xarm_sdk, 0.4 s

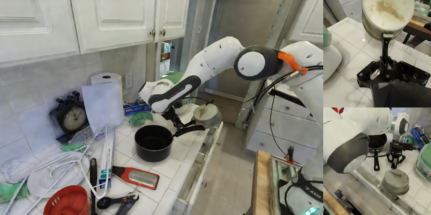R 545 -176 22, -59 -39 -71, -57 82 3, 22. Camera 315 551 585, 40 -76 -51, -86 -50 7
arm.set_servo_cartesian([545.0, -175.8, 22.2, 177.8, -44.8, -143.6])
arm.set_gripper_position(225)

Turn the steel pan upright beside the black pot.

arm.set_servo_cartesian([548.4, -177.6, 19.7, 180.1, -45.7, -144.2])
arm.set_gripper_position(4)
